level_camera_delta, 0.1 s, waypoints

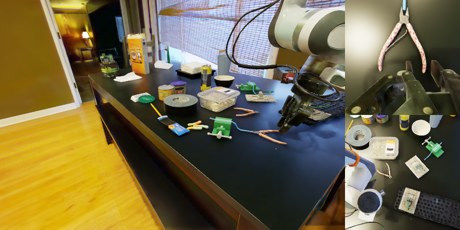R 349 300 474, -27 96 7, 34 2 94, 32. Camera 327, -2 45 89, 100 5 0

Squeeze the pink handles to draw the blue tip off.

R477503481492508471555
